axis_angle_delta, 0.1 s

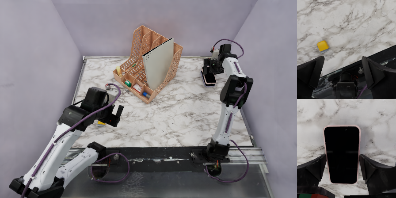R 553 -405 57, 52 3 -86, 4 -100 -1, 75. L 169 227 194, 50 -24 -83, -44 -90 0, 85. Camera -110 44 851, 49 -1 -87, -1 -100 0

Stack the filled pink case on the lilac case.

right position: -0.1 -0.3 -1.9; rotation: 0.56 0.82 0.07 1.6; gripper: 3.4
left position: 0.0 0.0 0.0; rotation: 0.07 0.64 -0.77 0.1; gripper: 8.5
